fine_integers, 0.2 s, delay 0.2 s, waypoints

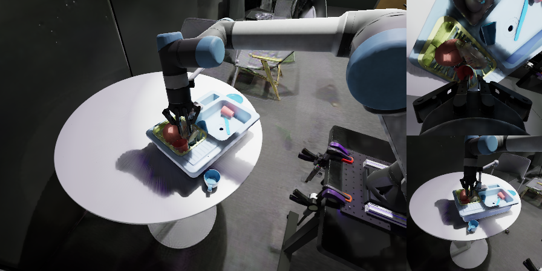R 715 180 148, -25 25 -94, -90 -42 13, 19. Camera 436 586 658, 30 -60 -74, -89 -45 0
71459,18028,14791,-25374,16460,5396,1876

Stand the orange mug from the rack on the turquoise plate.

71481,18160,14207,-25387,16493,5479,1887
